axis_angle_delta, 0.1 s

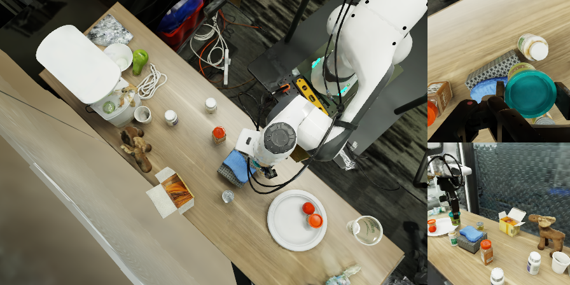R 479 89 189, -2 3 -100, 28 96 2, 50. Camera 677 96 1165, -12 -15 -98, -78 62 0

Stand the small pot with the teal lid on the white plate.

position: 0.1 3.1 0.3; rotation: -0.82 -0.53 0.22 1.6; gripper: 1.1
